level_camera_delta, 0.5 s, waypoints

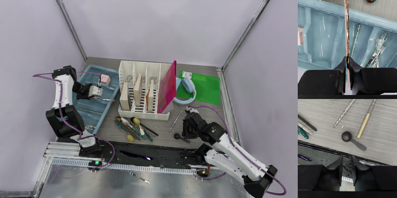R 219 855 284, -20 87 44, 98 16 13, 20. L -340 795 479, 40 91 11, -4 14 -99, 5. Camera 978, 1 86 51, 100 -2 0

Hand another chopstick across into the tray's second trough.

R547542548501529492501 L426552512475477497495
